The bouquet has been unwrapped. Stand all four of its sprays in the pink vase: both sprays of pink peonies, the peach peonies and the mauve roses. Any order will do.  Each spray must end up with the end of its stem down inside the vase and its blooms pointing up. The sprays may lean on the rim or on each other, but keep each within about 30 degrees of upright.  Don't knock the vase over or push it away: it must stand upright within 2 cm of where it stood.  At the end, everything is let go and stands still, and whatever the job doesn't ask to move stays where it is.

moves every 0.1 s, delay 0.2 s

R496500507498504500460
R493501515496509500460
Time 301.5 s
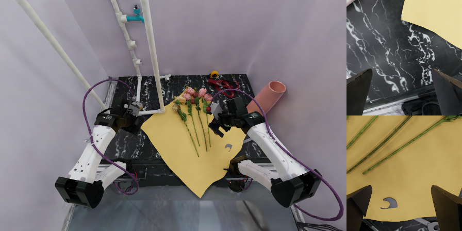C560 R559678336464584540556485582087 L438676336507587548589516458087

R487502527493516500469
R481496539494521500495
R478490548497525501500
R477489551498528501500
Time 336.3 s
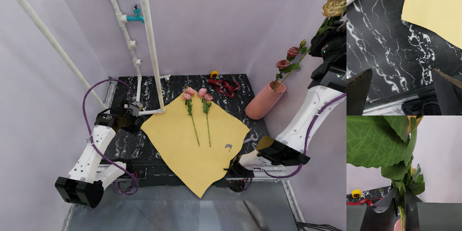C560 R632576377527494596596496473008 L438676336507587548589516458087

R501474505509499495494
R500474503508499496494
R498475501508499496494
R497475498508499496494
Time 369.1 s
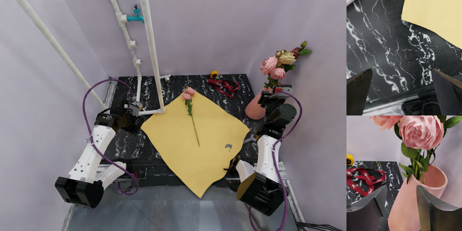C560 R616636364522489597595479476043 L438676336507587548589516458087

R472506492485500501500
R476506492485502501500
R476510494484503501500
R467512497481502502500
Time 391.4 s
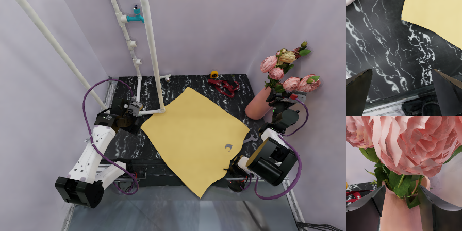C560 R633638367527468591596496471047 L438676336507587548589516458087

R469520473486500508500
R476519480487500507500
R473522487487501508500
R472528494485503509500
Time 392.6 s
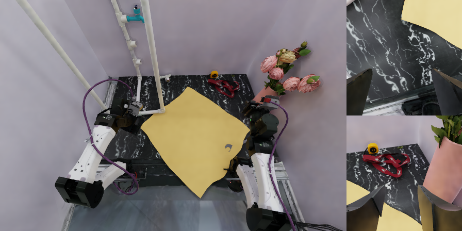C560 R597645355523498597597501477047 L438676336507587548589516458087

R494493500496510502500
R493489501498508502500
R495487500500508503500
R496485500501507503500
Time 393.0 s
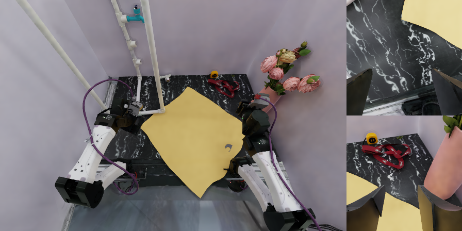C560 R591647355528507596596497472047 L438676336507587548589516458087

R497484501502505504500
R497484501502504504500
R496485502502504504500
R493485502502503504500
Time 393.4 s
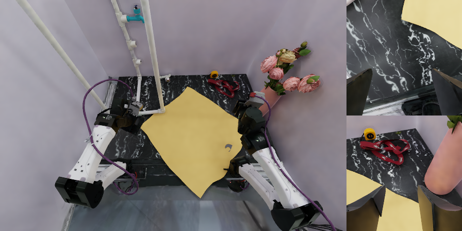C560 R589647355532510594595496468047 L438676336507587548589516458087

R494486502502502503500
R498486502503502503500
R501485501504502503500
R501485501504502503500
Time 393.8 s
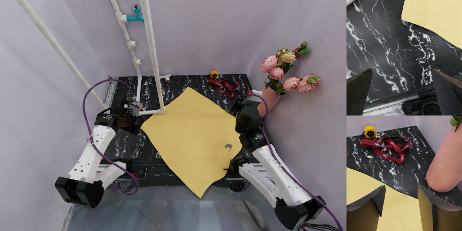C560 R586648355533513594594496467047 L438676336507587548589516458087

R501484501504502503500
R500484502504501503500
R500486502504501503500
R500492501503500502500
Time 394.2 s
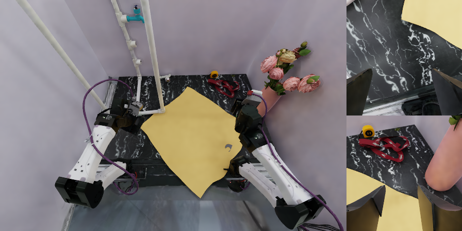C560 R587647355534513593594497466047 L438676336507587548589516458087

R500497501
hold
hold
hold
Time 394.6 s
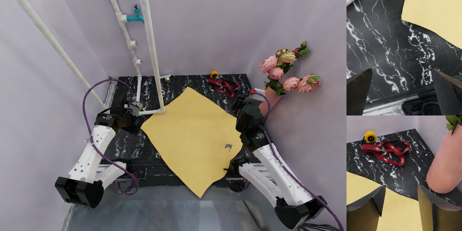C560 R587644356534511593594499465047 L438676336507587548589516458087

hold
hold
hold
hold
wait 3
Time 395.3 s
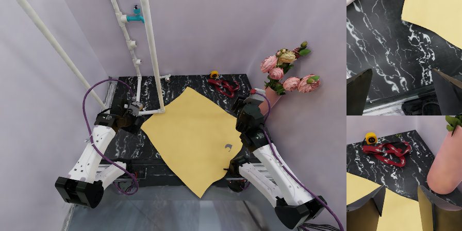C560 R587643356534510593594500465047 L438676336507587548589516458087

hold
hold
hold
hold
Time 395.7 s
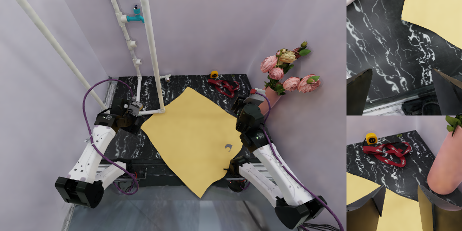C560 R587643356534510593594500466047 L438676336507587548589516458087

hold
hold
hold
hold
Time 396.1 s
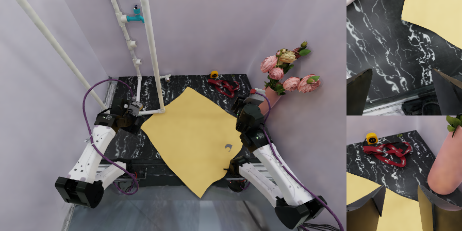C560 R586643356534510594594500466047 L438676336507587548589516458087

done
